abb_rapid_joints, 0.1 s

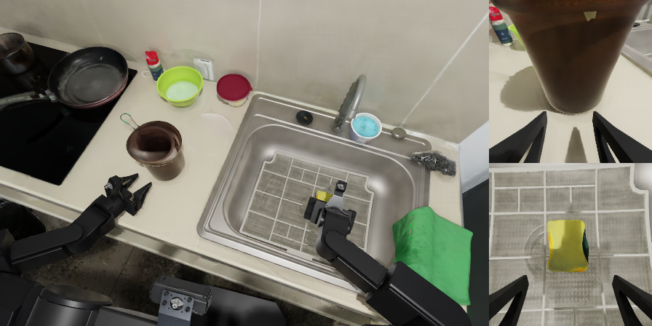R joints -55 55 74 -119 -71 -68 53, 548 -289 -16, 52 -7 -85, -12 -99 1, 90. L joints 6 -75 -41 133 60 34 -3, 484 279 52, 91 -30 -28, -32 -94 -5, 49. Torso joints 60. Base. Camera 202 -103 860, 45 11 -88, 23 -97 0
T_ROB_R: MoveAbsJ [-54.8,55.5,74.1,-119.3,-71.1,-68.1,53.4], vmax, fine, tool0;
T_ROB_R: g_MoveTo 89.7;
T_ROB_L: MoveAbsJ [6.5,-74.7,-40.5,132.7,60.0,34.0,-3.4], vmax, fine, tool0;
T_ROB_L: g_MoveTo 49.0;
Set_torso [60.0];
Set_base [0.0,0.0,0.0];

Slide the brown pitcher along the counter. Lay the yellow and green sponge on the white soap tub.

T_ROB_R: MoveAbsJ [-54.6,55.3,74.0,-118.8,-71.1,-67.9,53.3], vmax, fine, tool0;
T_ROB_R: g_MoveTo 90.3;
T_ROB_L: MoveAbsJ [6.2,-74.1,-40.8,132.7,59.7,34.2,-3.0], vmax, fine, tool0;
T_ROB_L: g_MoveTo 49.6;
Set_base [-0.3,-0.1,0.0];
